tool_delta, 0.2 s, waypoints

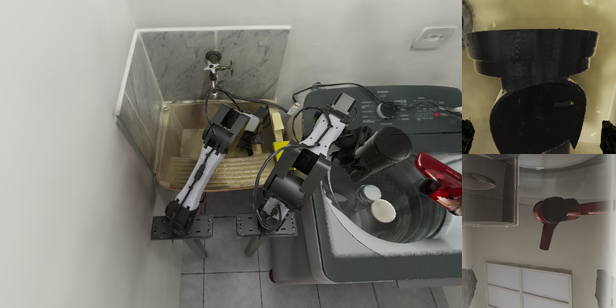R 433 675 343, 82 40 -40, 46 -5 89, 84. L 80 1020 600, -8 97 24, 97 3 23, 90. Camera 1088, 1 88 47, 100 -1 0

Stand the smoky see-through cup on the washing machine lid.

R506502501499500502475 L503501510499502500499
